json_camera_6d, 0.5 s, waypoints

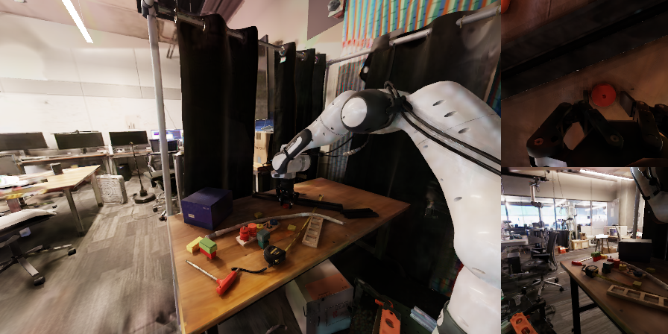R 200 214 943, 3 97 24, 67 16 -72, 50. Camera 457, -3 -97 -24
{"arm": {"position": [0.200, 0.214, 0.943], "rotation": [0.740, -0.182, 0.648, 0.672, 0.160, -0.723], "gripper": 0.050}}

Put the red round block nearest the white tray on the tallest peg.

{"arm": {"position": [0.200, 0.214, 0.943], "rotation": [0.741, -0.185, 0.645, 0.671, 0.162, -0.724], "gripper": 0.010}}
